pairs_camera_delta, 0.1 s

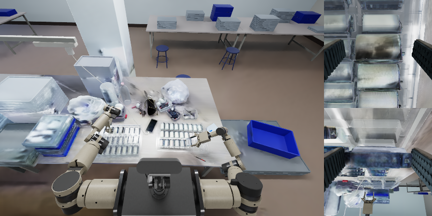R 266 310 1210, -72 42 55, -4 77 -64, 72. L -501 197 1256, -22 64 74, -2 -76 65, 75. Camera 1184, 2 -65 -76

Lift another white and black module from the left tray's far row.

R: position x=-1 y=+7 z=+10 rotation rx=+0.0 ry=+0.4 rz=-0.3 grip=-7 | L: position x=-4 y=+10 z=+12 rotation rx=-0.5 ry=+0.4 rz=-0.3 grip=+1
